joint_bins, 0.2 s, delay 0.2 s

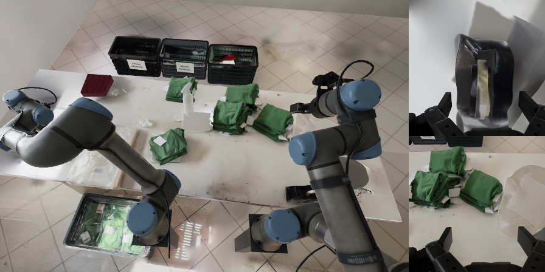R joints -73 -54 -111 -76 81 15, 376 -335 1225, 50 -2 -86, -3 -100 0, 87. L joints -25 -123 -82 -64 90 42, 410 832 884, 0 1 -100, 37 -93 -1, 88. Camera -139 32 1865, 52 1 -86, 5 -100 1

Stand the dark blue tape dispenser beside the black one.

128 128 128 128 128 128 255 128 126 127 131 128 128 255
